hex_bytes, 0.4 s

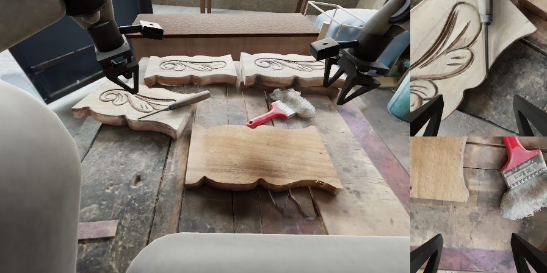R 313 275 415, -16 99 -1, -5 0 100, 71. L -175 259 426, 17 98 8, 41 0 -91, 70. Base. Camera 407, 1 72 69, 100 -1 0

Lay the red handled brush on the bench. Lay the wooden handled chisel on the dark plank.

9CC8B197E8C27A759148EA888558FF7DE7CC7D04A8800800800
